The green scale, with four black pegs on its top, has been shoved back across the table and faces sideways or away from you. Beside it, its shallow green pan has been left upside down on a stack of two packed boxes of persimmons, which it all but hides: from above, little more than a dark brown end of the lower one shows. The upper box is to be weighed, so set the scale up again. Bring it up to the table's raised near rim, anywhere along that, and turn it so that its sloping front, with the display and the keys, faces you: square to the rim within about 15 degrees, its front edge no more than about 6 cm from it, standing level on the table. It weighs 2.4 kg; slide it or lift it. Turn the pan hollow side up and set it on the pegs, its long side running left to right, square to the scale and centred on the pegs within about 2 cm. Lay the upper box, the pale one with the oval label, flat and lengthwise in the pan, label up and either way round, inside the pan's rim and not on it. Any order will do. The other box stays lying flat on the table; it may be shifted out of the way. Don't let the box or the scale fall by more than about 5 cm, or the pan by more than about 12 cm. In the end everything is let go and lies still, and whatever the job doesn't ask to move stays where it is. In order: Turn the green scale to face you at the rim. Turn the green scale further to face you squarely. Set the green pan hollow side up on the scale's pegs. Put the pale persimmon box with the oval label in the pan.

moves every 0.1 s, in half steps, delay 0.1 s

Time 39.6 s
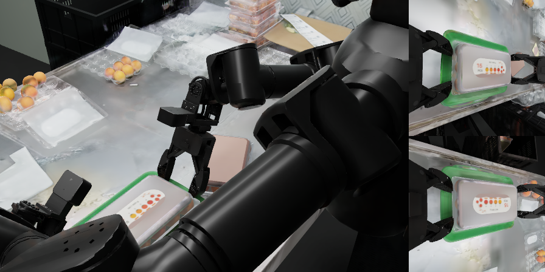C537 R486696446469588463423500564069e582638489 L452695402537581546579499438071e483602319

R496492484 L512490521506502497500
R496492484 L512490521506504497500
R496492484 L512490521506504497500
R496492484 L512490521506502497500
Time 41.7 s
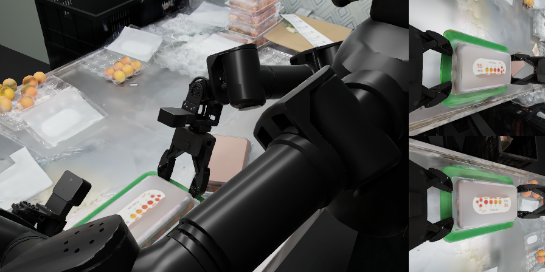C537 R486696446469588463423499564069e583638489 L452696402537580546579499438071e483602319

R510494502 L497494503
R514492509 L490492496
R518476519 L485476487
R522464523 L479462481
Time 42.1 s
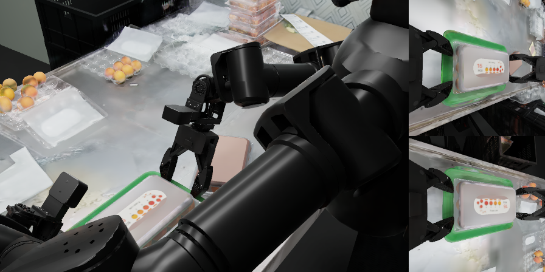C537 R487695447468587462422499562069e585638491 L452695402539579547577499437071e482603320

R523438530 L469436474
R526420536 L465418470
R523414539 L464412468
R525420537 L467416471
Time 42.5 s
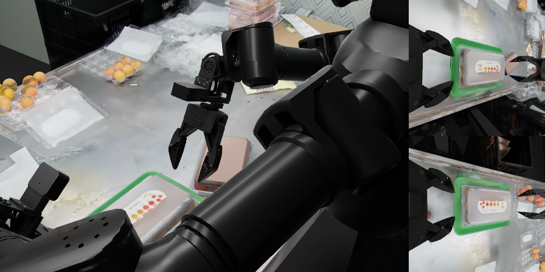C537 R494683453469587462422500563069e588633498 L447683395540579547578498437071e483597316

R521438527 L474436478
R515454522 L479454487
R507478510 L487476495
R501492504 L493488501
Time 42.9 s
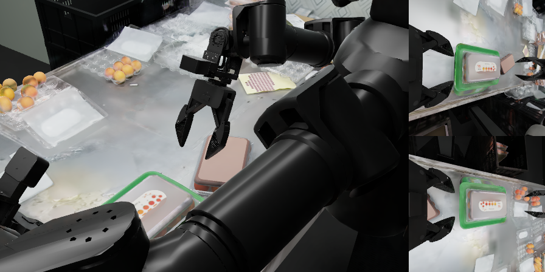C537 R497672458469587462422499563069e590628503 L443672390540579547577499437071e484593314

L497496503
L497496503
L497496503
L497496503
L500496503
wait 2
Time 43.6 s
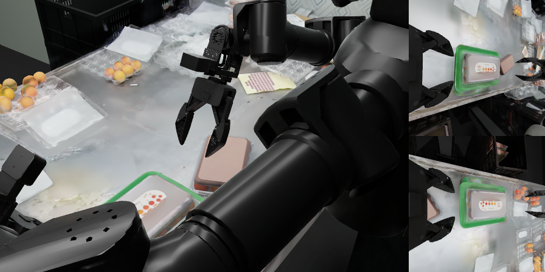C537 R497671458468587462422499563069e590628503 L443671390539579547578499437071e484593314

hold
hold
hold
hold
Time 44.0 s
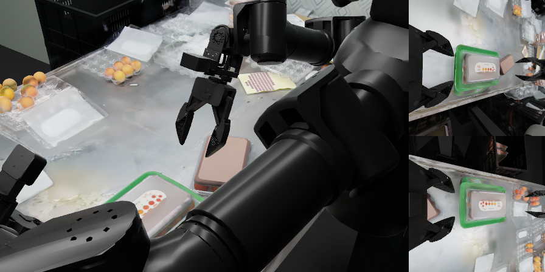C537 R497671458468587462422499563069e590628503 L443671391539579548578499437071e485593314

hold
hold
hold
hold
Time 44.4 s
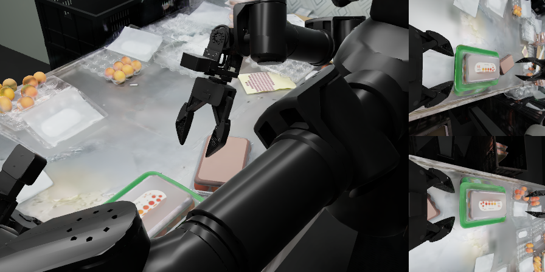C537 R497671458469587462422499563069e590628503 L443671391539579548578499437071e485593314

hold
hold
hold
hold
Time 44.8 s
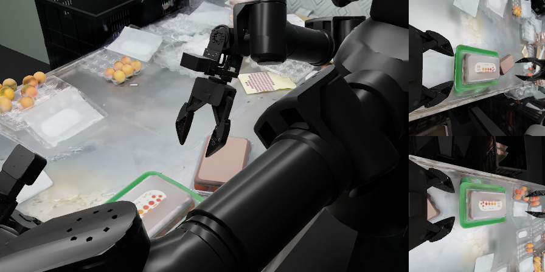C537 R497671458469587462422499563069e590628503 L443671391539579548578499437071e485593314

done
